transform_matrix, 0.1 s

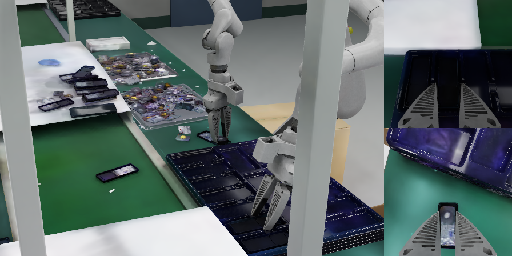R 399 82 26, -6 -4 -100, 93 35 -7, 35. L 519 618 50, 37 0 -93, -1 -100 0, 57. Camera 1126 1698 837, -33 -85 -40, -93 36 0
right matrix: -0.352 0.935 -0.056 0.399 0.936 0.350 -0.038 0.082 -0.016 -0.066 -0.998 0.026; gripper: 0.035
left matrix: 0.928 -0.006 0.373 0.519 -0.005 -1.000 -0.003 0.618 0.373 0.000 -0.928 0.050; gripper: 0.057

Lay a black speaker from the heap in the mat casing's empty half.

right matrix: -0.352 0.935 -0.054 0.399 0.936 0.350 -0.037 0.082 -0.016 -0.063 -0.998 0.026; gripper: 0.025
left matrix: 0.928 -0.004 0.373 0.519 -0.004 -1.000 -0.001 0.619 0.373 -0.001 -0.928 0.050
